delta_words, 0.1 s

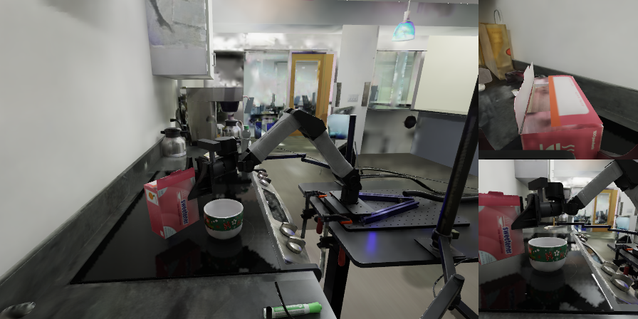R -165 307 653, -72 7 -69, -69 2 72, 62. Camera 441, 0 29 96, 100 0 0

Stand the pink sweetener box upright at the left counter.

R left 3 up 35 near 37 cw 3 tipleft 3 close 11
